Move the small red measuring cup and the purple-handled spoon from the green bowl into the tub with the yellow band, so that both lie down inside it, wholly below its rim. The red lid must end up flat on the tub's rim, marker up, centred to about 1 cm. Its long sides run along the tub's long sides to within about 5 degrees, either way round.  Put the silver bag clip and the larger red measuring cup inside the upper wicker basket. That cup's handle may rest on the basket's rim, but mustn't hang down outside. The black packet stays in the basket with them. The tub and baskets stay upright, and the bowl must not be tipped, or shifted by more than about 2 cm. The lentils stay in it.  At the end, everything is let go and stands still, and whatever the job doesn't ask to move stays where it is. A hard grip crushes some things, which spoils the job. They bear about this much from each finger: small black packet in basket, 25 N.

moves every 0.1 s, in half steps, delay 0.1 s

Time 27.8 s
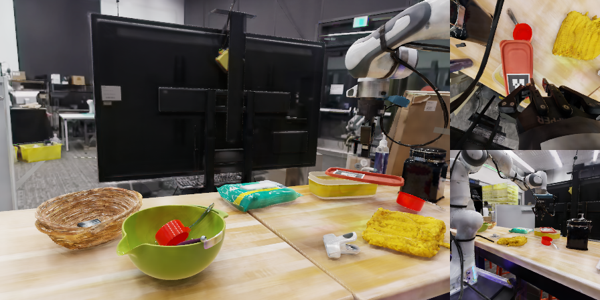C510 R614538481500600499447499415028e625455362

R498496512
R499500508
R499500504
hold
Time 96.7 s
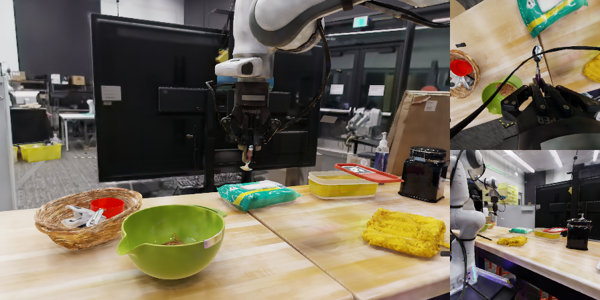C510 R518531417500600504600500497014e618454349

R613500631498566498490
R612500635498566498490
R608498637501566496490
R605498642501566496490
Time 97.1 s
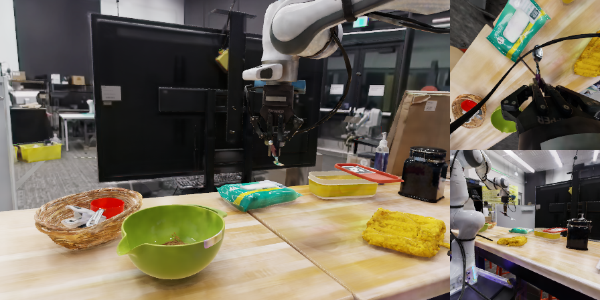C510 R536531437500600503593501463014e620454351

R598498649501566496490
R593498655499566496490
R592500660499566496490
R592500662499566496490
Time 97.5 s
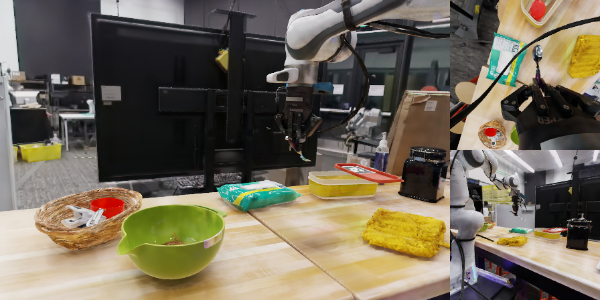C510 R556531460501600504572502430014e619454357

R593500665497566493490
R585512653497564495490
R578522644495562495490
R557546614492554497490
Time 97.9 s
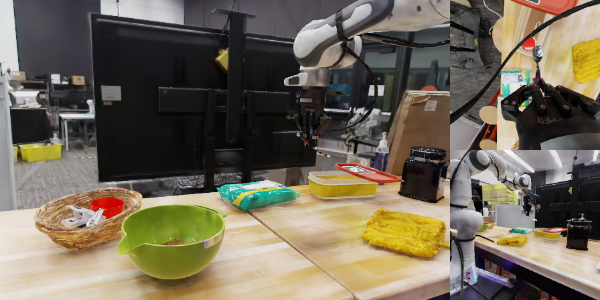C510 R573532482504600506544503410014e614457367

R538564593492548499490
R518560568492536501490
R504550551494526501490
R492528537495516503490
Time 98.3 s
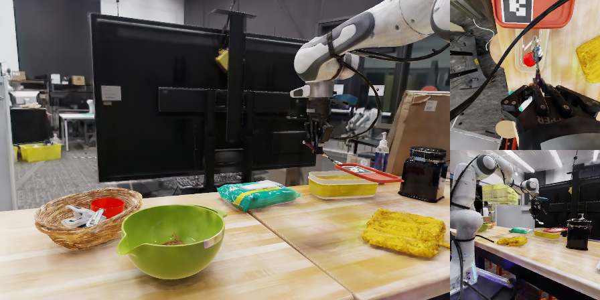C510 R580540492507600502526500404014e610460375

R486512526497508504490
R485502520497504506490
R485498516499502506490
R486500514497502506490
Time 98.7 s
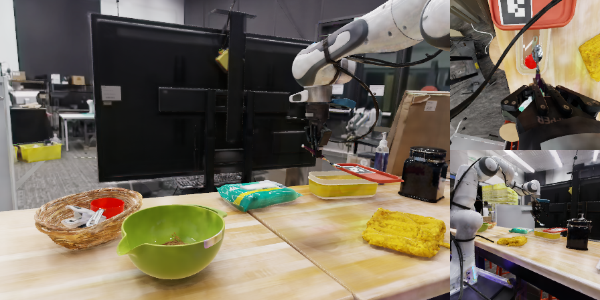C510 R580542494508600502522500402014e608461378

R488502514
R490502513
R494504509
R496504501
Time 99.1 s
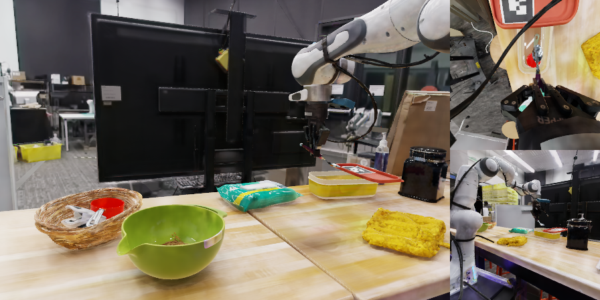C510 R579542496505600502520501402014e608462379

R497500495
R499498492
R501496492
R503496494
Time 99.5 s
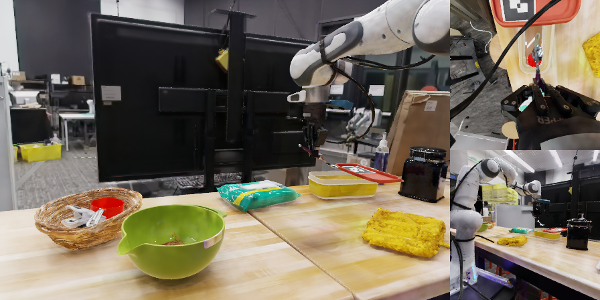C510 R578543496505600501520500402014e607462381

R503498496
R503498496
hold
hold
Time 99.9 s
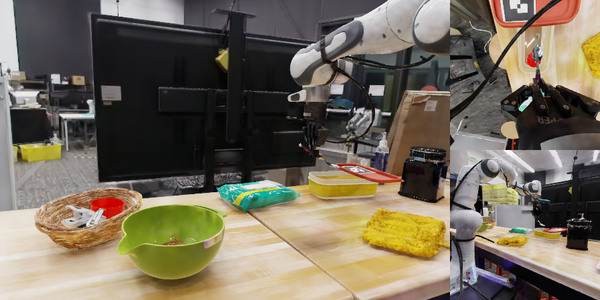C510 R579542496506600500521499402014e607462381

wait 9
R498502498
R498502498
R506516499
R514530500
R533558507502502500490
R550578518506504501490
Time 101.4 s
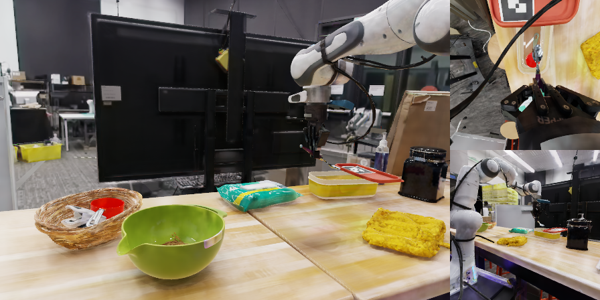C510 R580544495506600499521498402014e608462381

R566584531514508500490
R579580537520510499490
R585570540525512498490
R587562538527512496490
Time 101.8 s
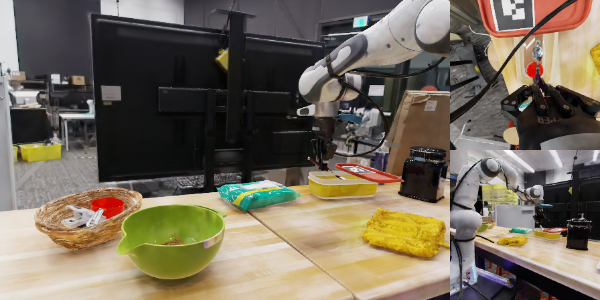C510 R589555498505600503517502401014e609462381

R574552532526512488490
R563544526526510480490
R545538521525510472490
R531536519523508467490
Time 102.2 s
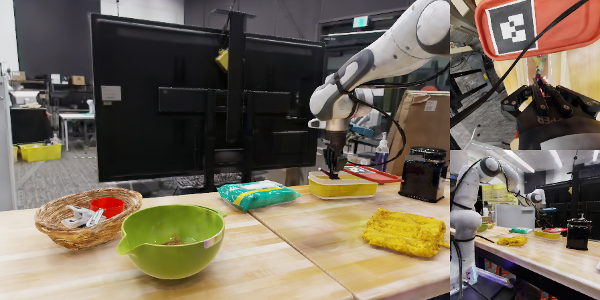C510 R601565503512598513511512401014e610462381

R521530520521508469490
R515528521521506473490
R511518522517504482490
R509512522512502488490
